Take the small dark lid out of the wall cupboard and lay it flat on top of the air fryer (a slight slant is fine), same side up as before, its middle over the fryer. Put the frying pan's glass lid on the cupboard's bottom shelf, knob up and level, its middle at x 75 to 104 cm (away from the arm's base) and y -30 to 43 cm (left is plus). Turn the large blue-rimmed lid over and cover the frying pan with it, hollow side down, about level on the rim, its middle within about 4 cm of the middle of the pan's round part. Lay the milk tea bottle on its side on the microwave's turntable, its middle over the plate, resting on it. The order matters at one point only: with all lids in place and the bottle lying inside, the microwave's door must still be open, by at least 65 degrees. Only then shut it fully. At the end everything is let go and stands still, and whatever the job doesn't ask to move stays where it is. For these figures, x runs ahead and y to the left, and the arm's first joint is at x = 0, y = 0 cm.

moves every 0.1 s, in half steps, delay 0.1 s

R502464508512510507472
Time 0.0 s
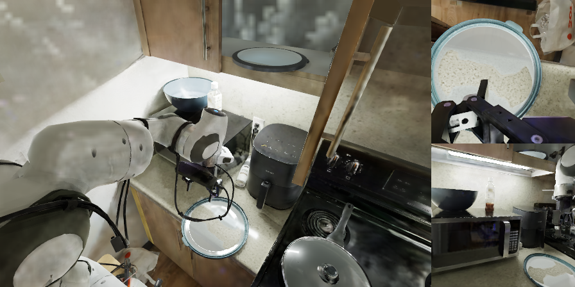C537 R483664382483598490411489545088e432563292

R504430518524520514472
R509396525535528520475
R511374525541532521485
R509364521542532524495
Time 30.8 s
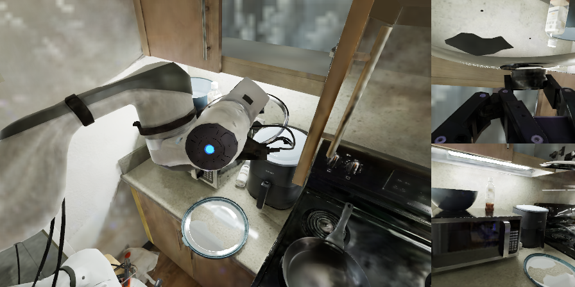C537 R516563395521527594403516517040e407570270

R503360540
R511358550499504502490
R525352569498508503490
R536348587497510505490
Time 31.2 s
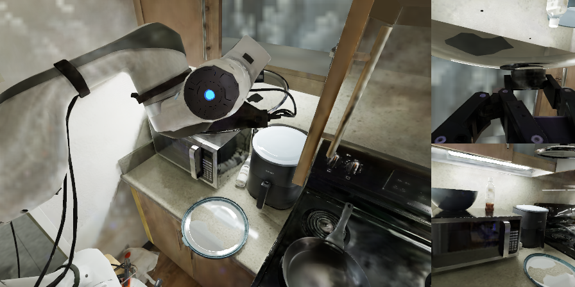C537 R516550403521529593403515518040e412567277

R549372589498512508490
R558398585498512508490
R563416576498514508490
R566432571498516508490
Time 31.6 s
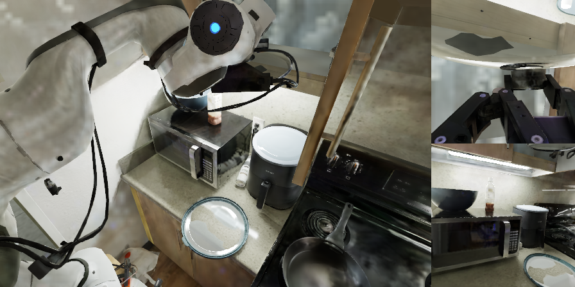C537 R522540417524533591403511521040e421564288

R566440567499518506490
R567442565501518507490
R567448565502520505490
R569450564503522504490
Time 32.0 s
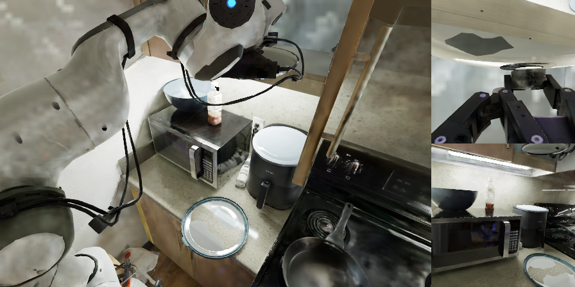C537 R532541430528539588404506528040e434563300

R569452564503522504490
R569452564504522505490
R571450565505520503490
R571450565505520503490
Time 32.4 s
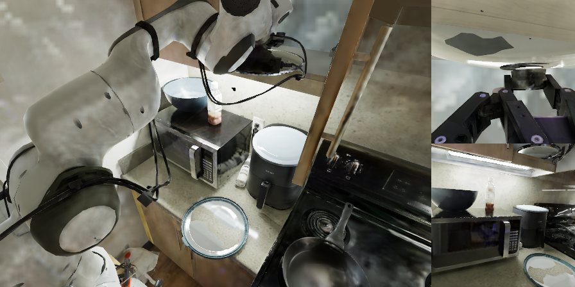C537 R541544441533544583407502536040e445566310

R568448566505520503490
R550444546507516499490
R538448542507512499490
R531454536505510498490
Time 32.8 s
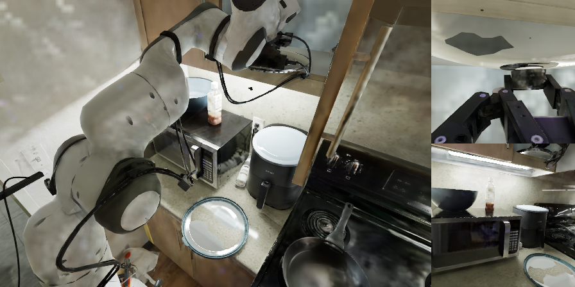C537 R550545450538545581409500542040e455570318

R526458531504510500490
R516458520503508499490
R511466513503506499490
R506474506503506499490
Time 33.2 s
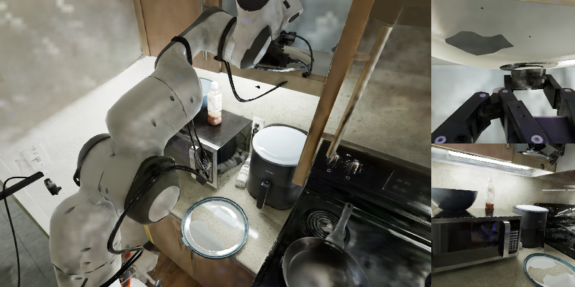C537 R553545455539545580410499544040e459573323

R503478502503506499490
R500482500501506498490
R500486500501506498490
R500490500501506498490
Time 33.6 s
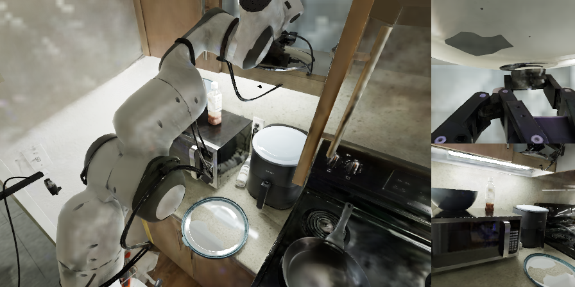C537 R554545456539544581410499544040e461574324

R502496501
R503502504
R503502504
hold
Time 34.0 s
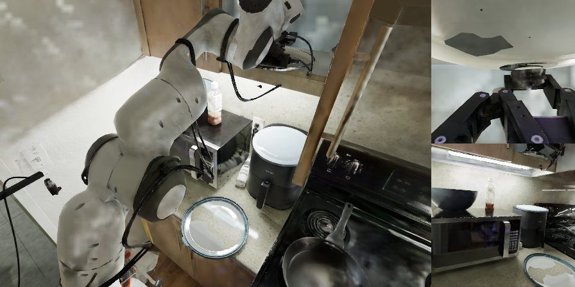C537 R554545456539543581410499544040e461574325

hold
hold
hold
R499502497498504499530
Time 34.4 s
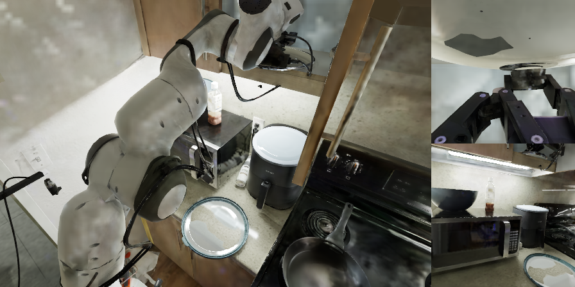C537 R554545457540543581410499544040e461575325

R499502497498504499530
R499502497498504499530
R498496495498504499522
R496488491499506497513
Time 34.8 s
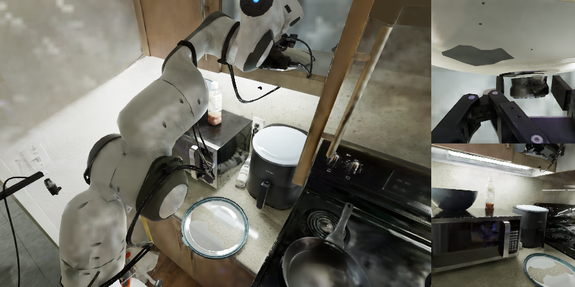C537 R555548458540544580411498545068e461575325

R495482488
R495484488
R496488491
R499496493
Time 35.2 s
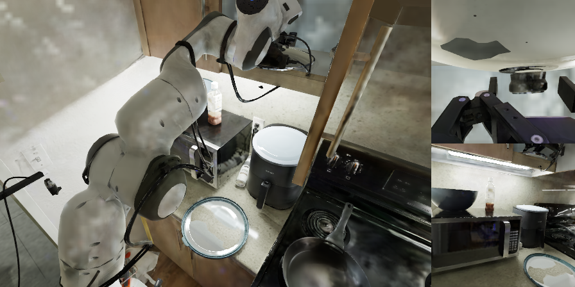C537 R555545457542543580411499547070e461575325

R500504496
R500508500
R498508499
R498504499
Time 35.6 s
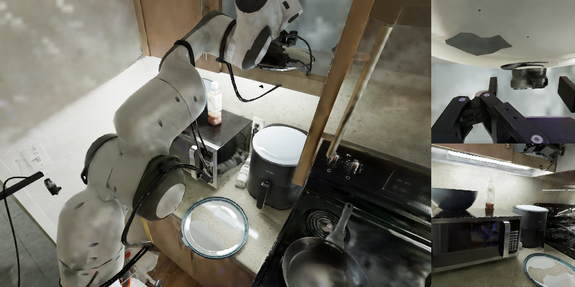C537 R555546456542544580412499547070e460574325

hold
hold
hold
hold
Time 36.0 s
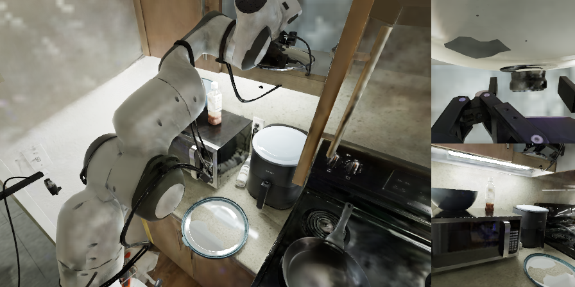C537 R554546456542544580412499547070e460574324

hold
R488490477
R472480452497500501500
R459472431495500502500
R442484419485504506500
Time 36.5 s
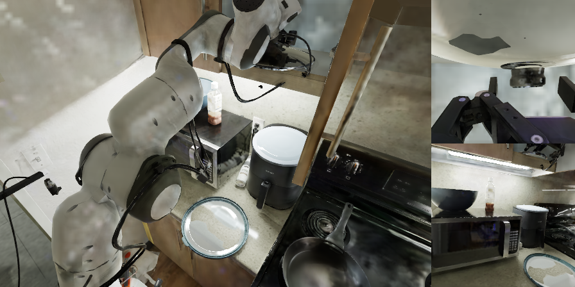C537 R553543452543543579412501548070e457572321

R427504418476506510500
R420522418470510513500
R420536423465514510500
R421546428462514511500
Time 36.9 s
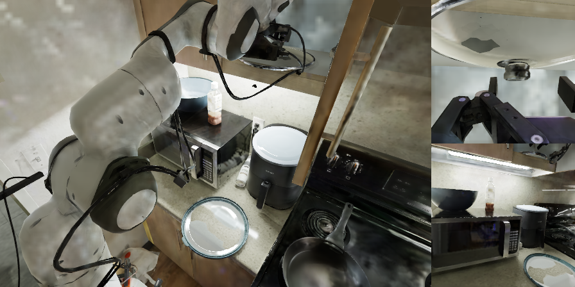C537 R543542441545554571414503552070e449567314

R424550435463514509500
R429560442464514507485
R433568448465516505485
R435574452463516504488
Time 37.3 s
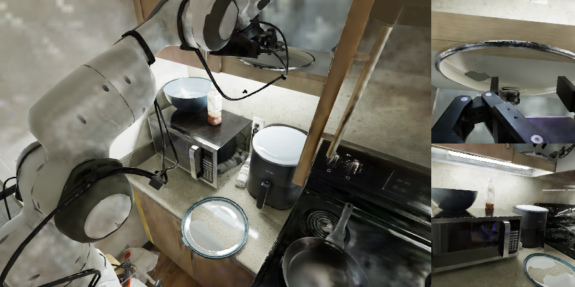C537 R532551431549568555419512558056e441564308

R434580458464516503500
R437580460465516501500
R438580463466514499500
R440582464465514497500
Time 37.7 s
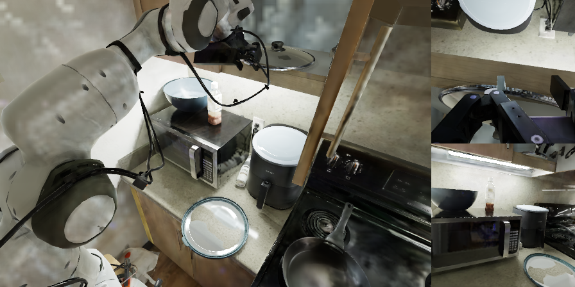C537 R525561426553575540424521561054e436564306

R442584465465514497500
R443582466467514498500
R447582468468514496500
R449582469468514496500
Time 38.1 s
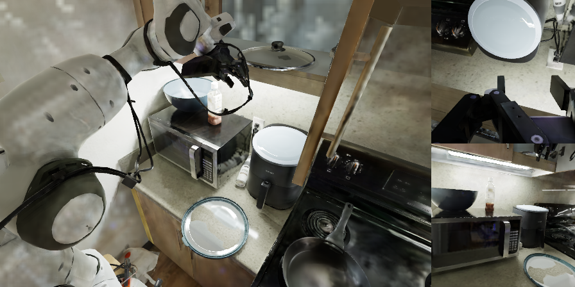C537 R517576421558579521430535562054e432563304

R449582469468514496500
R448582471468514496500
R449580472469514494500
R451578473469514494500
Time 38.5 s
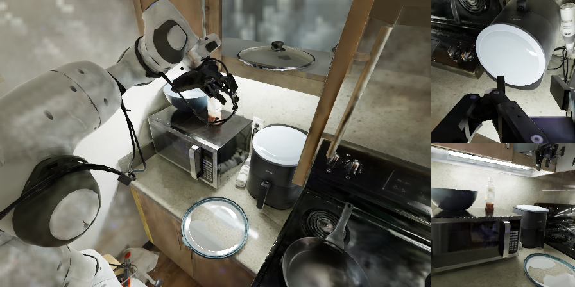C537 R512588417561579506435545561054e430563304

R450578474469514494500
R452578475469514494500
R452578480469514494500
R454578483469514494500
